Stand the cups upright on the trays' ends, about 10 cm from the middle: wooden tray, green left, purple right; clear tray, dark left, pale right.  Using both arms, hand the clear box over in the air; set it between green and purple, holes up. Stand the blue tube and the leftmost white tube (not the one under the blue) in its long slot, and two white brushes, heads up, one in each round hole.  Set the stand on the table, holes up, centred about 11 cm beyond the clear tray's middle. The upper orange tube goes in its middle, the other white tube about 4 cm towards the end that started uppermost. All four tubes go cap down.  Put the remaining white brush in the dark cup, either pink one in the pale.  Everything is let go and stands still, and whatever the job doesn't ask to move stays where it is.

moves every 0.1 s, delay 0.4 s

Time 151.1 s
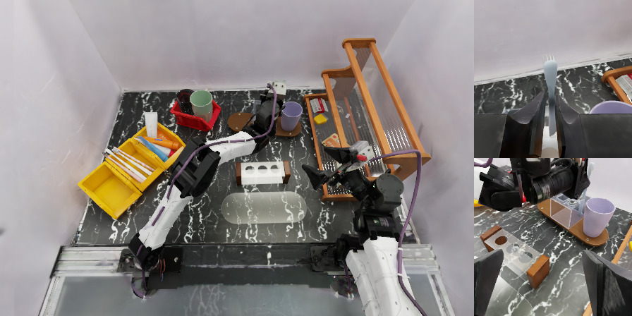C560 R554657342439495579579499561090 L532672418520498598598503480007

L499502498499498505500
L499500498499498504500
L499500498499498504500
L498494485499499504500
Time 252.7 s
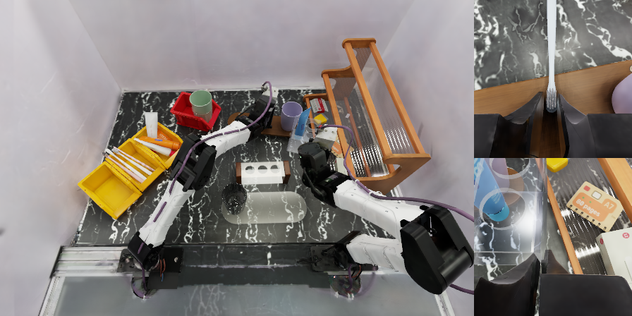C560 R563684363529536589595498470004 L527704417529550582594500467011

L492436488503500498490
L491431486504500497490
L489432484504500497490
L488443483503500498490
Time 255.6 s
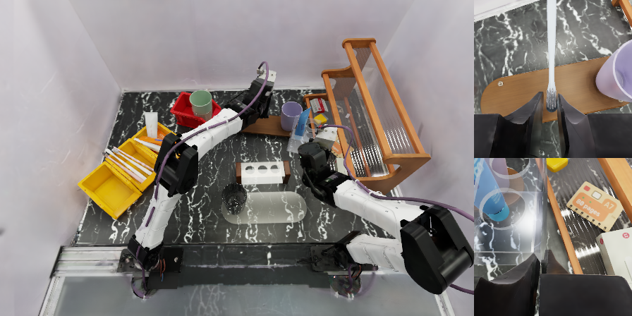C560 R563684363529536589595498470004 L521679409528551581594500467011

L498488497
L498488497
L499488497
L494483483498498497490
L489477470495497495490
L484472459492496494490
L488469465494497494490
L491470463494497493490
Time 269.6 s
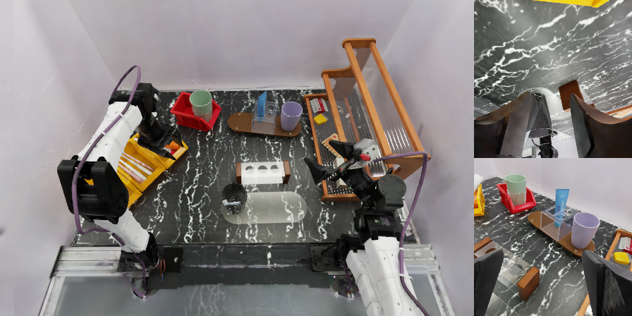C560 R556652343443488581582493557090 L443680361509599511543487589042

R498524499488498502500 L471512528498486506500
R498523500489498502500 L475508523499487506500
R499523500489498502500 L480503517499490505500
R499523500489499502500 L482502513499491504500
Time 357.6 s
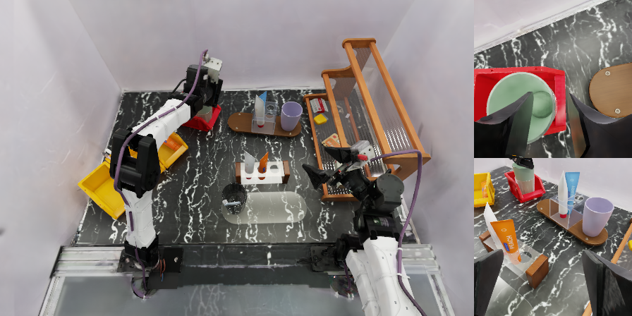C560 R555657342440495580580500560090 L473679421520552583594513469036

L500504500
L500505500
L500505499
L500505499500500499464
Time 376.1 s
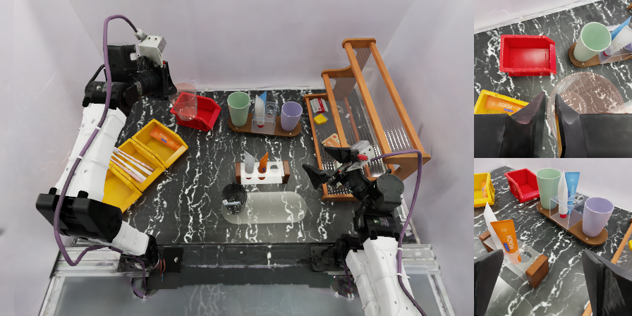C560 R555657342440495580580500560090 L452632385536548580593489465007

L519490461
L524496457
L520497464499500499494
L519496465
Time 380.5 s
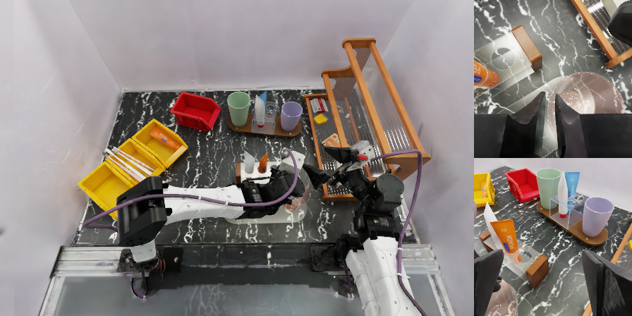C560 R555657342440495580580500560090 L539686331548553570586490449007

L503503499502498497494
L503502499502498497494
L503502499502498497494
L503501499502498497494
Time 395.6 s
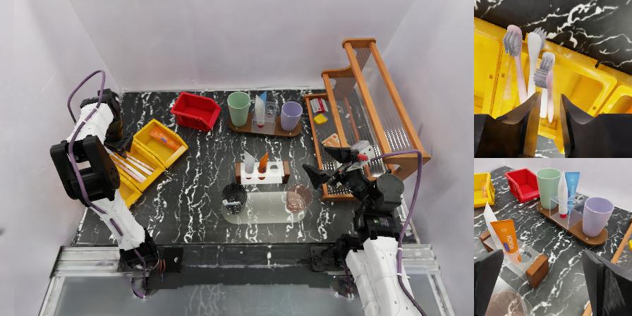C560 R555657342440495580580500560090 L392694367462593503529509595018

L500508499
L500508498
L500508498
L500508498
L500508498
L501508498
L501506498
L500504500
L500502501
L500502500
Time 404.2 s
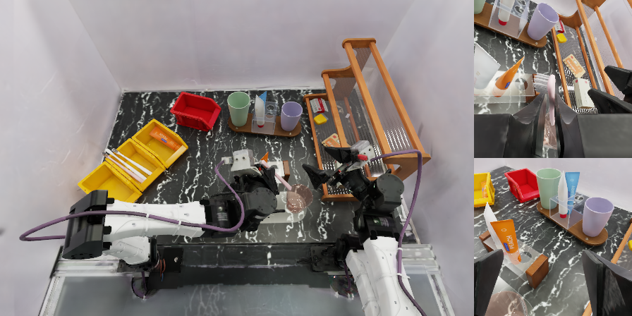C560 R555657342440495580580500560090 L522654330528515595581444484005

L510502495501502496496
L511502494501502497496
L509501494501502497496
L507499494501502497496
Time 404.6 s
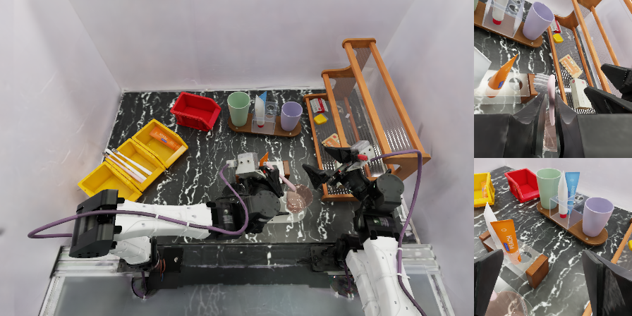C560 R555657342440495580580500560090 L525656330529513595581443484005

L505496495500502497496
L505495495500502497496
L505496495500502497496
L505496495500502497496
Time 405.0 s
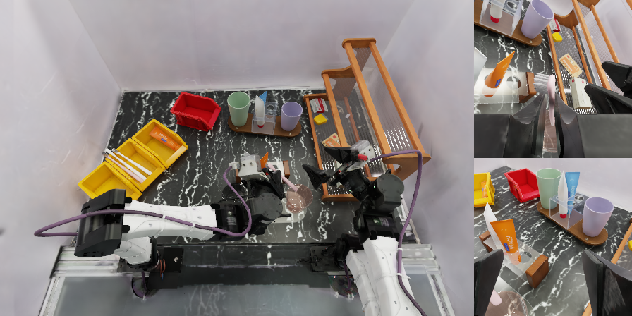C560 R555657342440495580580500560090 L526658330529513595581443483005

L505495495500502497496
L505496495500502497496
L505495495500502497496
L505496495500502497496
L505495495500502497496
L505496495500502497496
L505496495500502497496
L505495495500502497496
L505496495500502497496
L505495495500502497496
L505496495500502497496
L505496495500502497496
L505496495500502497496
L505495495500502497496
L505496495500502497496
L504496495500502497496
L504496496500501497496
L504496496
L504496496
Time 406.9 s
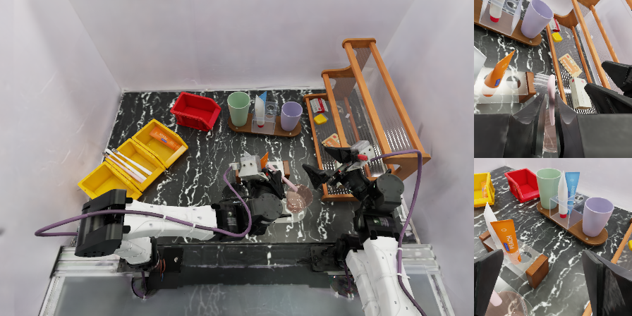C560 R555657342440495580580500560090 L526658330529512595580443483005

L504496497
L504496497
L504496497500502497496
L508506496500502498496
L512516496500503499496
L515526495500504500496
L516531494500504501496
L518528494500505501496
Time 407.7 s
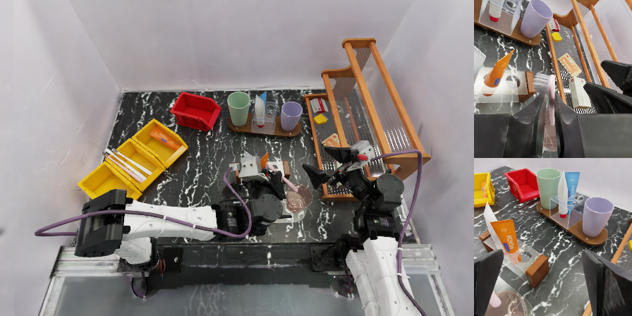C560 R555657342440495580580500560090 L526658329529512595580443483005

L519524493501505499496
L518523493501505499496
L518524493501505500496
L516521493500504499496
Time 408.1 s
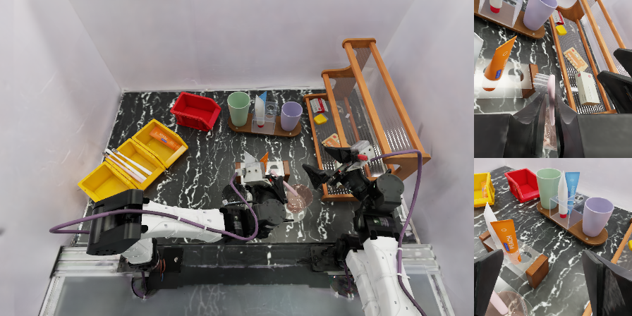C560 R555657342440495580580500560090 L530669329529514595583447482005

L514517494500504498496
L510513494500503497496
L508510495500503497496
L506506495500503497496
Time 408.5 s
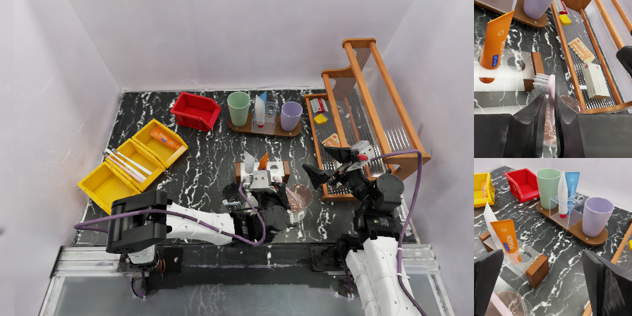C560 R555657342440495580580500560090 L533678329530514594584450481005

L505502496500503498496
L504501496500503499496
L505501495500503499496
L505501495500503499530
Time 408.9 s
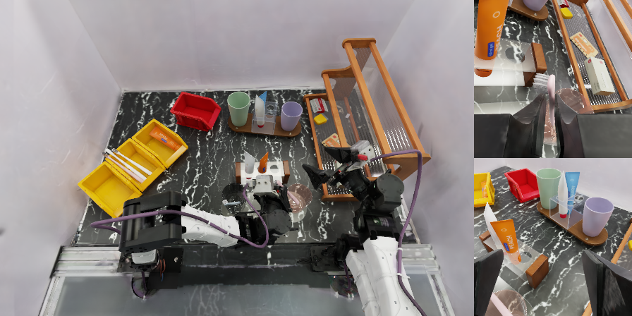C560 R555657342440495580580500560090 L534682328530514594583448481005

L504501496500503499530
L504501496500503500525
L504501496
L505500495
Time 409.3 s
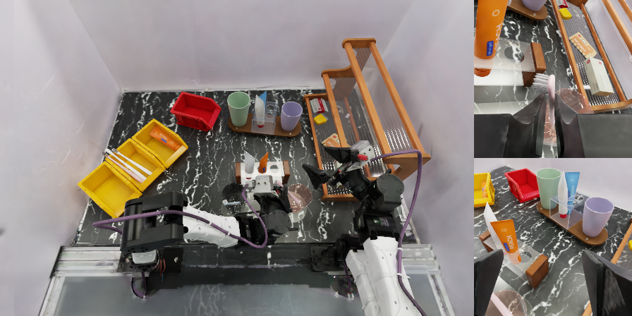C560 R555657342440495580580500560090 L534682328530513594583448481020

L505500495
L504500496
L500491483
L496483471
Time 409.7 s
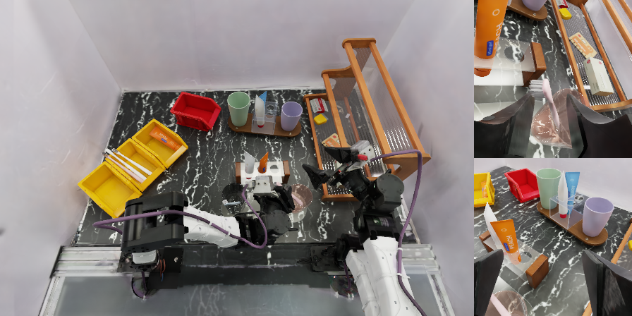C560 R555657342440495580580500560090 L534682328530513594583448480033

L490473462
L483464460
L465455471499499497500
L450455481499498499500
L440456488498497501500
L437458490499497502500
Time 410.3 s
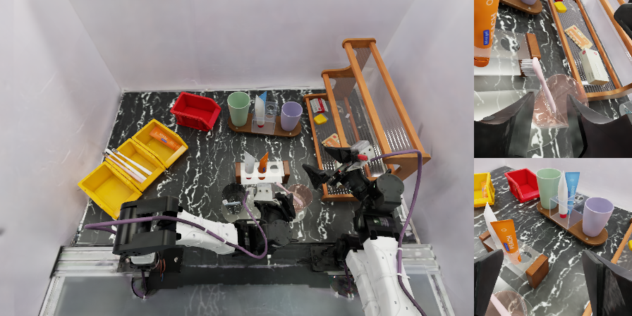C560 R555657342440495580580500560090 L534677318534513593583449476033

L443469492498498503500
L447481494498498505500
L461495497498498506500
L463499499498497507481
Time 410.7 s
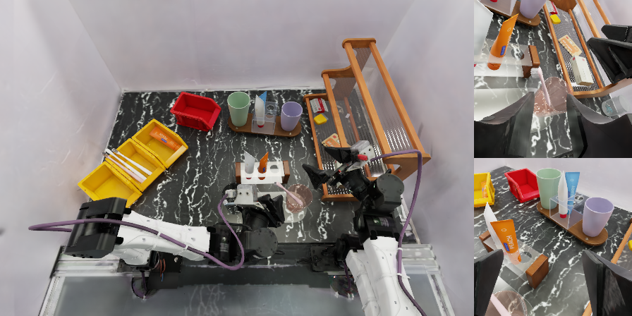C560 R555657342440495580580500560090 L517658313534512593580444478033

L462497501497497505481
L456492503495496503486
L452485505494495500500
L450485508493494500500
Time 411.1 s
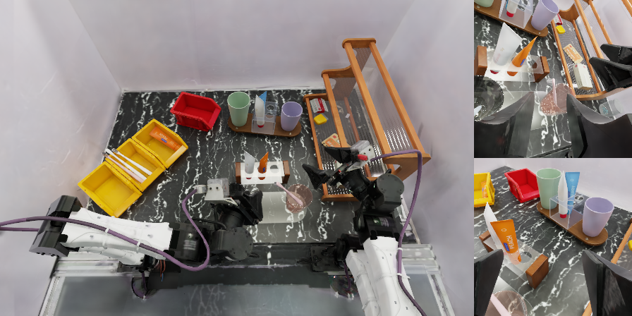C560 R555657342440495580580500560090 L506653312532514594581445480029

L448492510493494501500
L456498509493495503500
L456501509492494502500
L456502509491494502500
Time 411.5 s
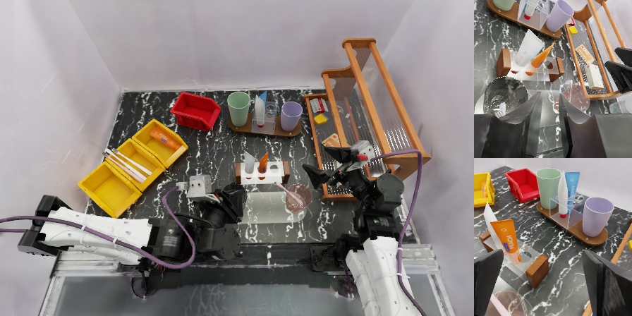C560 R555657342440495580580500560090 L494650313529518594582445485015

L452502511490494501500
L462502508491495501500
L462502508491496501500
L463504508490496502500
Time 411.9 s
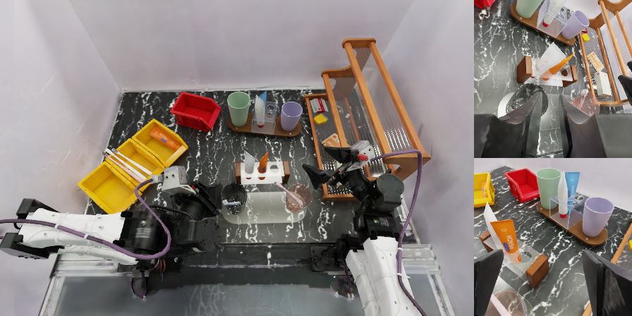C560 R555657342440495580580500560090 L480649317521524595584446495015

L464506510490496502500
L463506509490497502500
L466508507490499503500
L471511506489500504500
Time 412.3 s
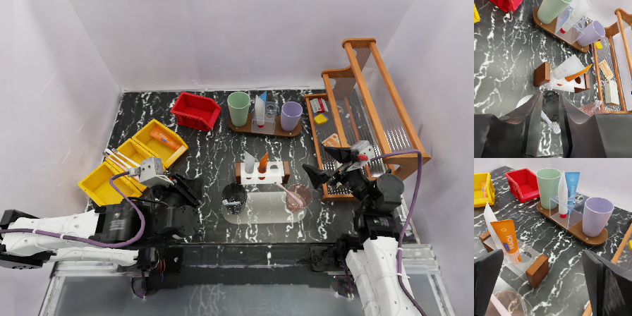C560 R555657342440495580580500560090 L467648321513530594582443507015

L476511505490501504500
L483509504491503503500
L487508504492504501500
L489506504493505500500
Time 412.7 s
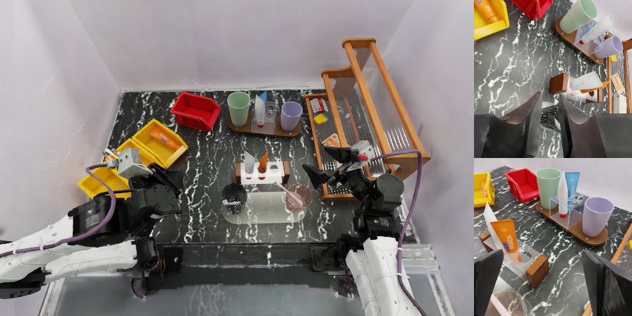C560 R555657342440495580580500560090 L454649325504537593581444518015

L491504504494505499500
L493503504495506499500
L494502505496506498500
L493501506496506498500
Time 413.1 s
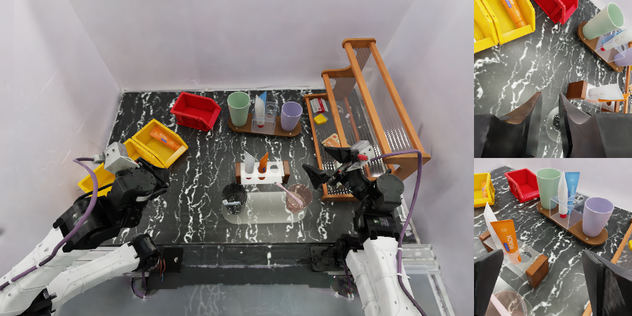C560 R555657342440495580580500560090 L445651327496544590581449529015

L493500507497506497500
L493500509497506497500
L493500511497506498500
L490501515496505498500
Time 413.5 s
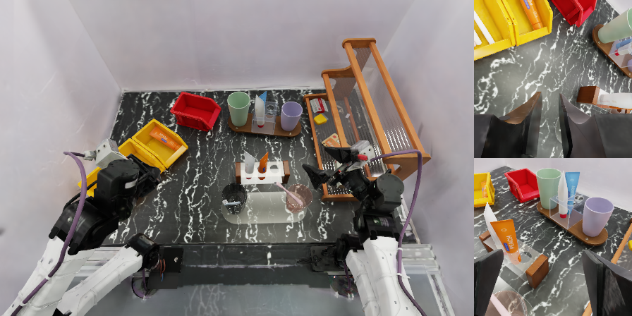C560 R555657342440495580580500560090 L437653329492550586580451536015

L487502517496505498500
L481502521496503498500
L478501524496502498500
L483497523498503498500
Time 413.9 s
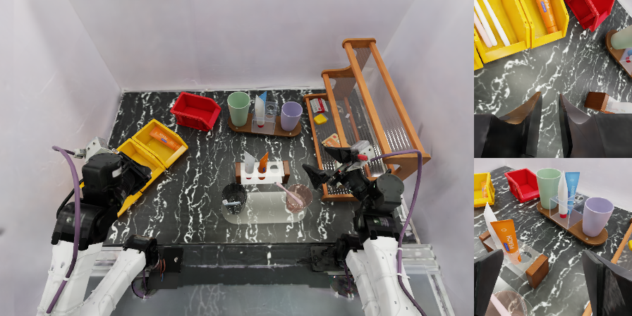C560 R555657342440495580580500560090 L429657331487558581577454545015

L481497526499502499500
L479497528500501500500
L473498531499498500500
L479495527
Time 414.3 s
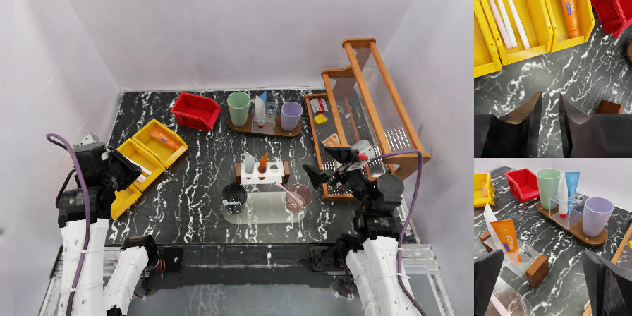C560 R555657342440495580580500560090 L420662335483567572573459555015

L480498528501498501500
L480502529500497501500
L476504533499495502500
L478501529500495502500
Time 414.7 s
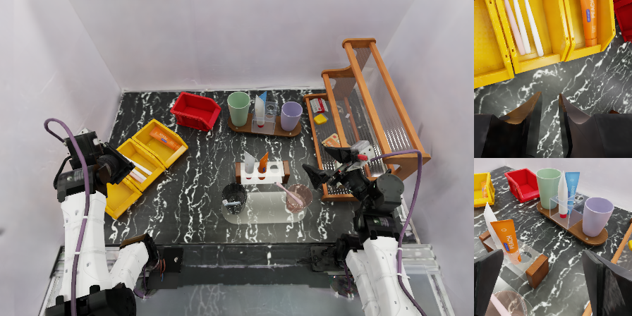C560 R555657342440495580580500560090 L412668340481575564570465563015

L477504530500493502500
L477508530500492502500
L475508533500490503500
L475512535498489502500
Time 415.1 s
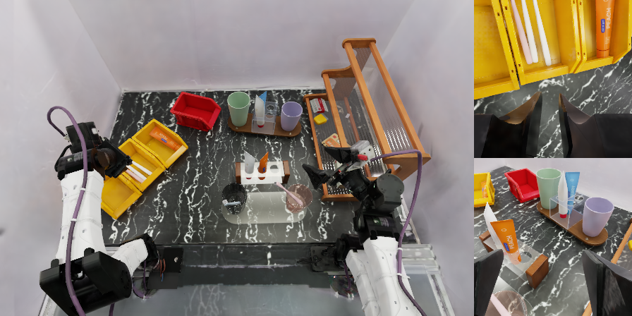C560 R555657342440495580580500560090 L406675347479581554567471569015

L477510532499489502500
L479505530501490502500
L485498524503492502500
L488496522504493501500
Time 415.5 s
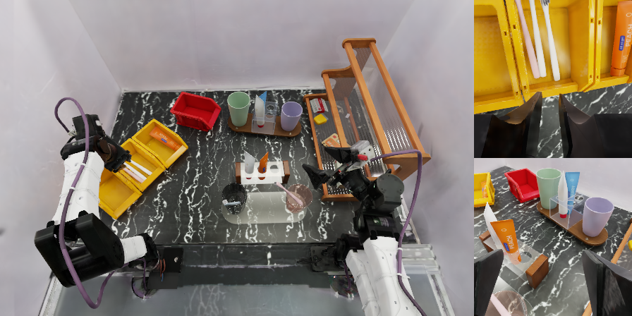C560 R555657342440495580580500560090 L401682352475585546563478575015

L489495520504494501500
L490496520504494501500
L491497518503495501500
L492496517503495500500
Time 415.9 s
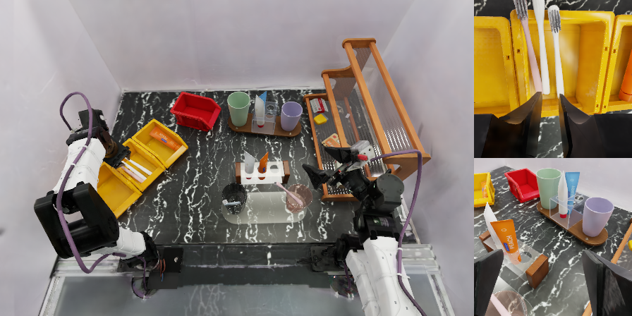C560 R555657342440495580580500560090 L396688357471588539558484580015

L492495517504495500500
L493495516504496500500
L493495515503496500500
L494494514504496501500
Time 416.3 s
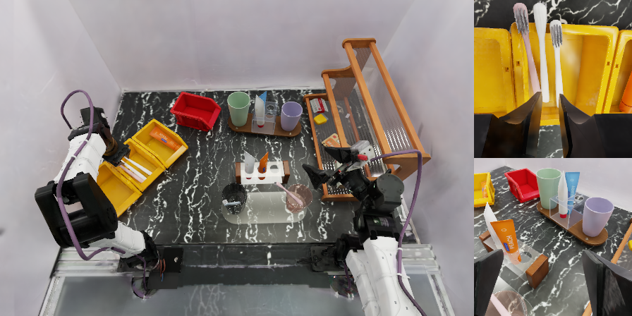C560 R555657342440495580580500560090 L394690360470588535556486582015

L495492513505496501500
L496491510505497500500
L497490510505498500500
L498490510505498500500
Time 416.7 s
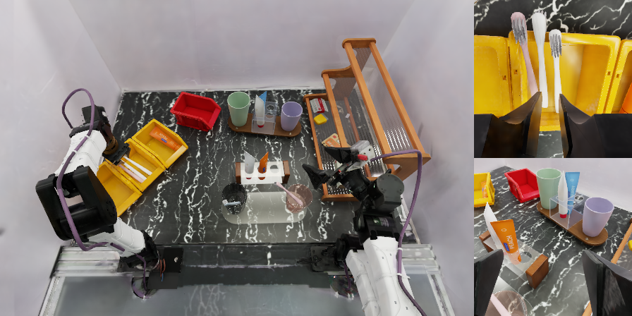C560 R555657342440495580580500560090 L393692362469589533554488583015

L498490510505498500500
L498490510505498500500
L498490510505498500500
L498490510505498500500
L498492509504498500500
L499494506503499500500
L500498503
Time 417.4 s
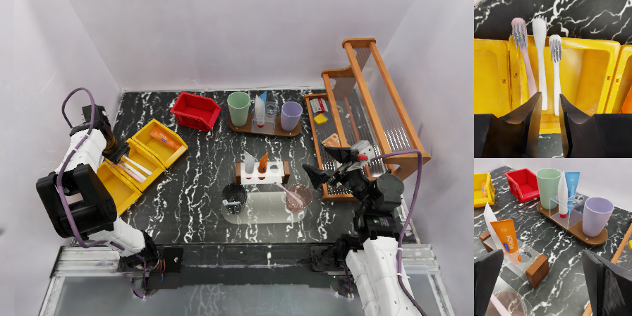C560 R555657342440495580580500560090 L393692362468589533553488584015

hold
hold
L498507504500499500500
L496513507499498501500
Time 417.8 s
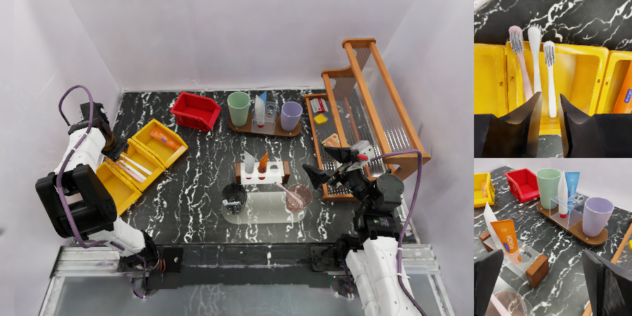C560 R555657342440495580580500560090 L392690364467587536552485584015

L496513506498498501500
L495514506498498502500
L494510505
L495506505
L496507504
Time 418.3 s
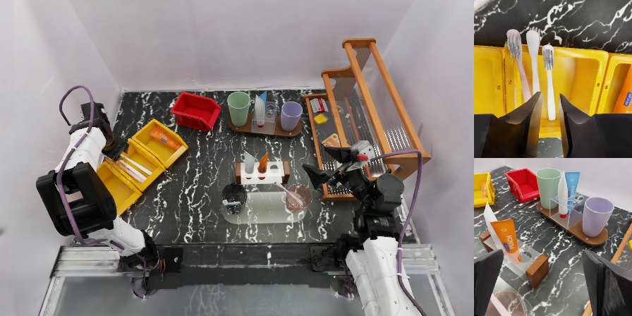C560 R555657342440495580580500560090 L391692365467588534551486585015

L496508503
L496509502
L497511501
L497512501
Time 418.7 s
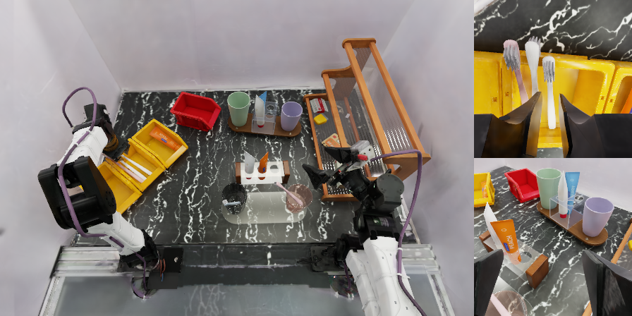C560 R555657342440495580580500560090 L390695367465588534550487586015

L497513500
L497513500
L498513499
L499513498
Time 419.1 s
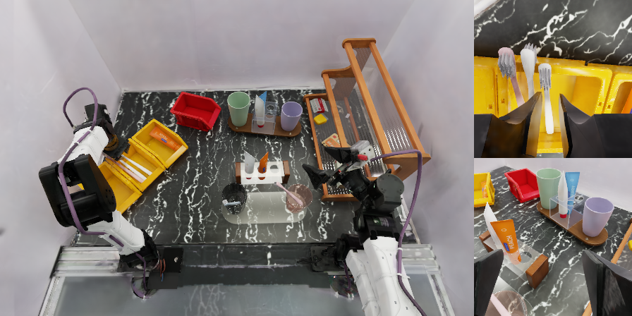C560 R555657342440495580580500560090 L389696368465587535550486585015

L499513497
L499513497
L499513497
L499513497
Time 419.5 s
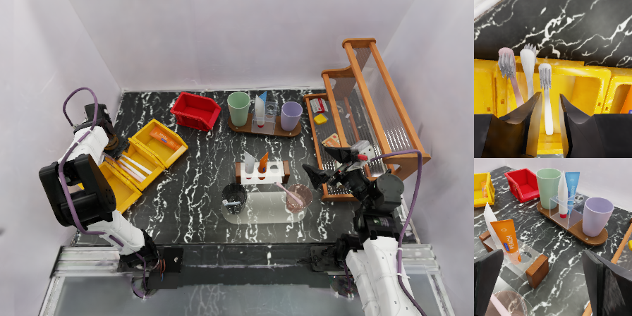C560 R555657342440495580580500560090 L389695369464587535550486585015

L499513497
L499513497
L499513497
L499513497
L499513497
L500509495
L502504494
L503502493498500500500
L504499492
L504499492
L503499492
L502499491
L502499492
L502499491
L503499492
L502499492
L502499492
L502499492
L503499492
L502499491
L502499492
L503499493
L503499494
L503499494
L503499494
L503499494
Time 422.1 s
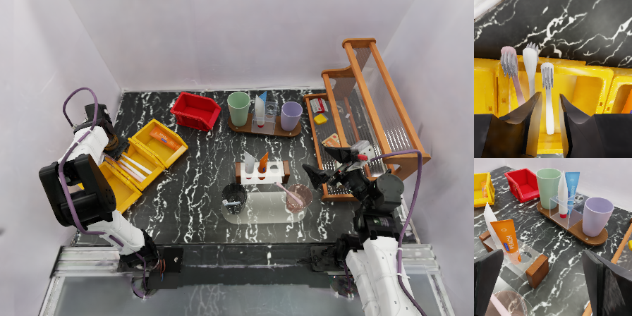C560 R555657342440495580580500560090 L389696368464587534550487586015

L503499494
L503499494
L503499494
L502499495
L502501496
L502503497
L502504497
L502504497
L502504497
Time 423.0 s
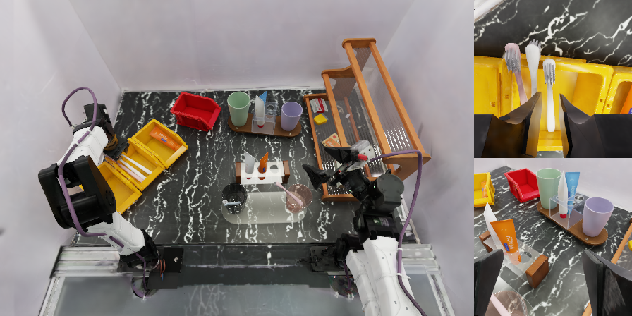C560 R555657342440495580580500560090 L389694367464587534550487586015

L502503497
L501503498
L501503498
L501503498
L501503498
L501505499
L500507500
L499509501
L498510503
L497512504
L496514505
L496514505
L496513505
L497511504
L497509504
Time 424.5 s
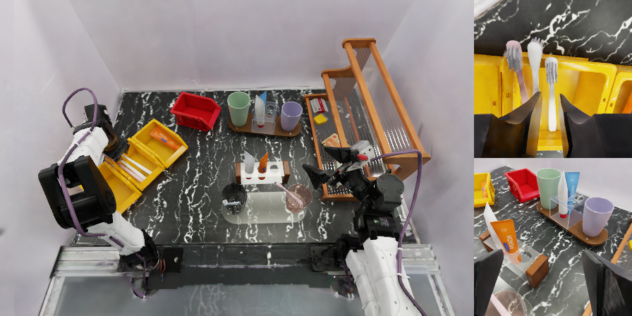C560 R555657342440495580580500560090 L389695367464587534550487586015

L498509504
L498509504
L498509504
L498509503
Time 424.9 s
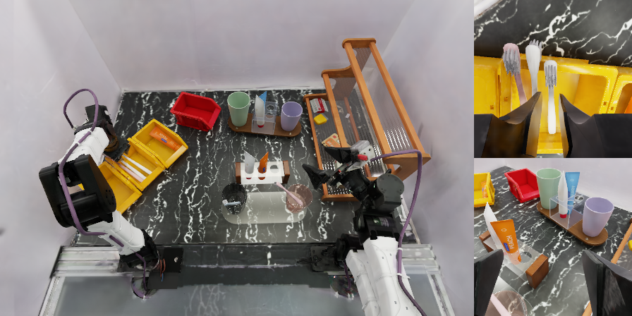C560 R555657342440495580580500560090 L389696367464587534550487586015

L498509503
L498508503
L499506502
L499506502
L499506502
L499506502
L499506502
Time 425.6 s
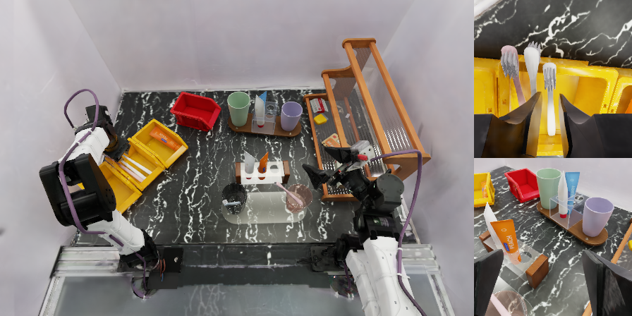C560 R555657342440495580580500560090 L389697368464587534550487586015

L499506501
L499504501
hold
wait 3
L500500500500500500485
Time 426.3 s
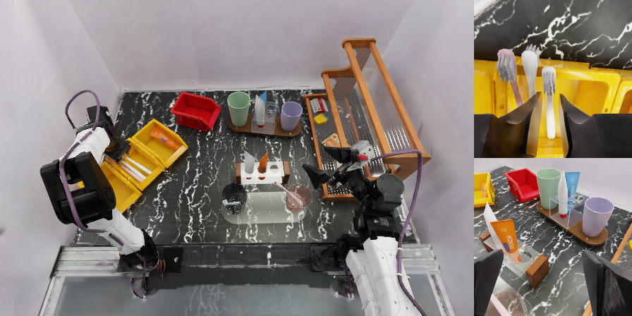C560 R555657342440495580580500560090 L389698368464587534550487586015

L500500499500500500485
L500500499500500500492
L500500499500500500494
L500500499500500500494
L500500499500500500494
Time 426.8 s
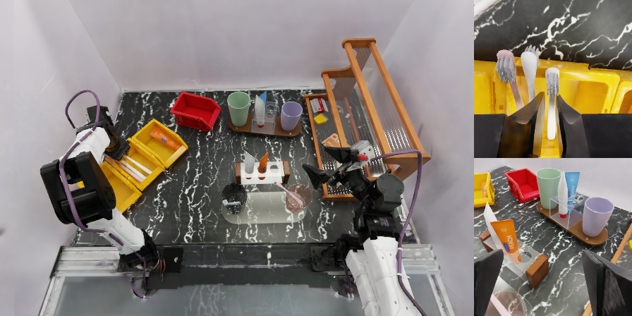C560 R555657342440495580580500560090 L389698368464587534550487586007

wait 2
L500493500
L500485501
L500478502
L500471503
L502462504
L504457503
L508452500
L510448498
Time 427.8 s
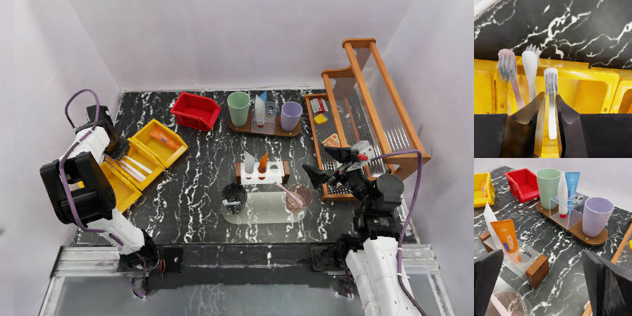C560 R555657342440495580580500560090 L388695369464587533550487586007

L514444494502500501494
L517441491504500501494
L522439482511500504494
L525438475518500506494
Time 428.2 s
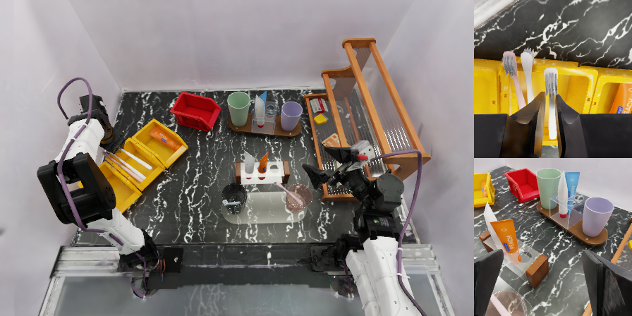C560 R555657342440495580580500560090 L388686371464587534550487586007

L529440472524500508494
L530444473527500509494
L536447486528501509494
L542451497528502509494
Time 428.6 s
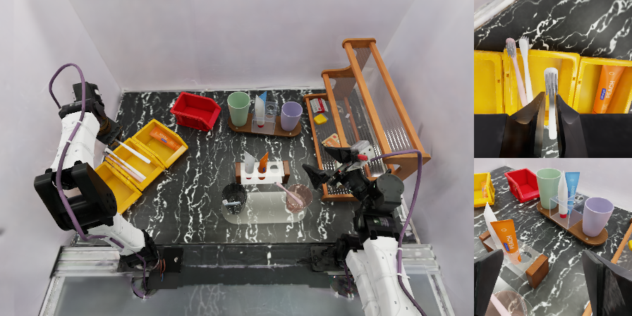C560 R555657342440495580580500560090 L393672368463583541552482583007

L544458506525502508494
L541464510522501507494
L533469511519499505494
L532472512517498504494
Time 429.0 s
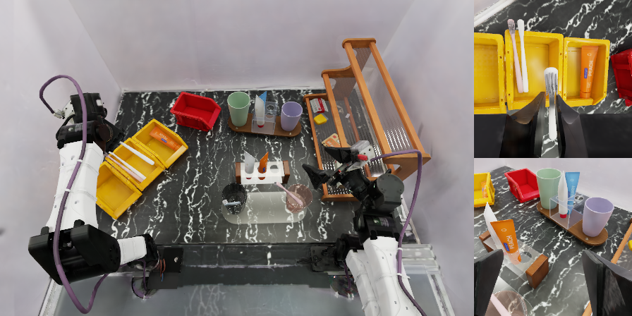C560 R555657342440495580580500560090 L405657359458567562559468574007

L533473512517498504494
L534472512517499504494
L535473513516499503494
L535474515515499503494
